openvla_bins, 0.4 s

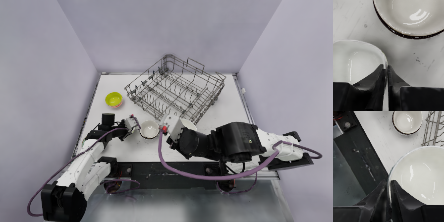R 31 122 517, -62 2 78, 48 -78 40, 4. L -210 124 821, 54 -2 84, 54 77 -33, 3. Camera 853, 0 -51 -86

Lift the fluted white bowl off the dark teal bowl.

150 123 129 128 131 135 0 127 131 134 128 127 128 0
